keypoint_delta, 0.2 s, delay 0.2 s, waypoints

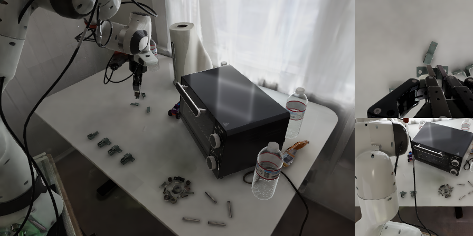R -233 580 932, -22 97 -2, 1 3 100, 11. Camera 647, -5 62 78, 100 9 0

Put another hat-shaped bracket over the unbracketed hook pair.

R450493441511502503500500481
